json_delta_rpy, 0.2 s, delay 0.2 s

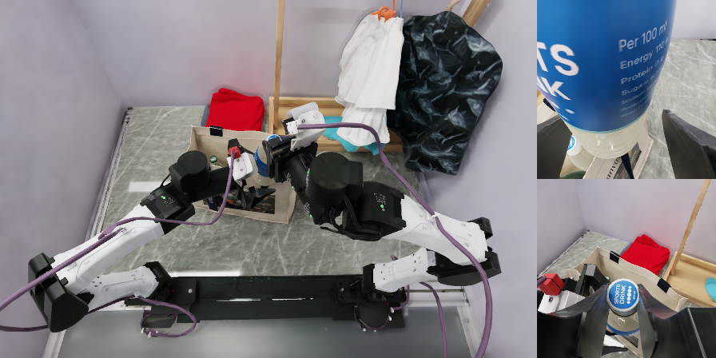R 188 -11 497, 90 43 -3, 43 -90 2, 30. L 215 4 338, 36 -93 -9, -92 -34 -21, 87. Camera -175 13 970, 51 -2 -86, -1 -100 2

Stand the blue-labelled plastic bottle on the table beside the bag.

{"right": {"grip": 0.00}, "left": {"position": {"x": -0.8, "y": -0.5, "z": 0.2}, "rotation": {"roll": 0.3, "pitch": 0.1, "yaw": 0.0}}}
